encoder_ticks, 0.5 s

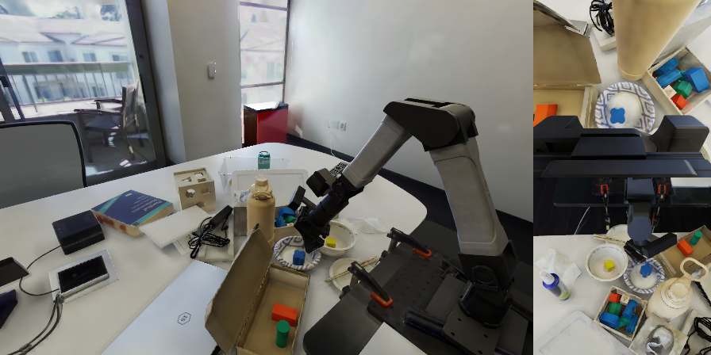R joints -3 123 58 1 -16 -29, 395 7 83, 43 26 -86, 51 -86 0, 49. Camera 45 524 637, 65 -60 -47, -67 -74 3
2016,3451,2708,2061,1865,1713,49

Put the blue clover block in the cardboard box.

2025,3464,2711,2074,1866,1723,51
